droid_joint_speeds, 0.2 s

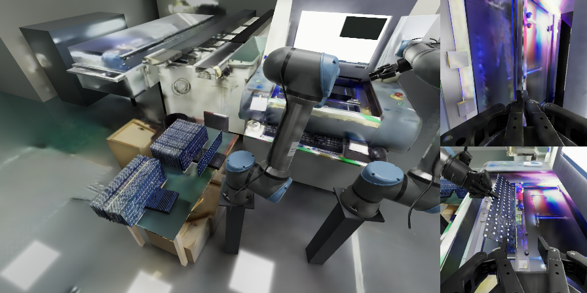R joints -112 -114 -71 -95 144 -103, 621 -435 545, 20 78 -59, 97 -25 0, 50. L joints -120 -110 -103 -8 101 260, 599 -165 455, 74 -20 -65, 62 -17 76, 4. Camera -579 292 1007, 74 8 -67, 11 -99 0

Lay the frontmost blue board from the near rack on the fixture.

[0.00, 0.00, 0.00, 0.00, 0.00, 0.00, 0.43, 0.00, -0.01, 0.00, 0.02, 0.00, 0.00, 1.00]
